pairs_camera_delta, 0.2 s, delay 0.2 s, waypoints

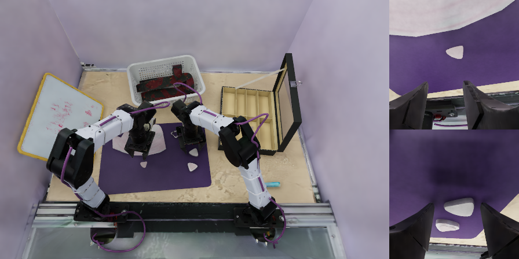R -10 87 1065, -3 50 87, 97 -20 15, 61. L -227 106 978, -5 50 86, 98 19 -5, 44. Camera 990, 4 -49 -87

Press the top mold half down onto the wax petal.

R: position x=+0 y=+0 z=+0 rotation rx=-0.4 ry=-0.2 rz=-0.1 grip=-35 | L: position x=+1 y=+1 z=+0 rotation rx=+0.1 ry=-0.1 rz=-0.2 grip=-1
